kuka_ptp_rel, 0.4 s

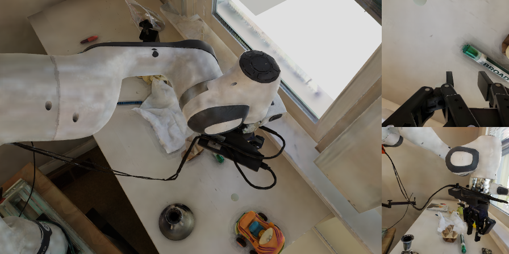R joints -8 11 -21 -110 6 120 -44, 532 -270 81, 0 2 -100, -24 97 2, 37. Camera 234 -392 812, 33 30 -90, 65 -76 -1

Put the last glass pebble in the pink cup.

PTP_REL {A1 -5.34, A2 0.26, A3 -2.39, A4 -3.13, A5 0.48, A6 3.44, A7 -17.02}
GRIP(38.0)
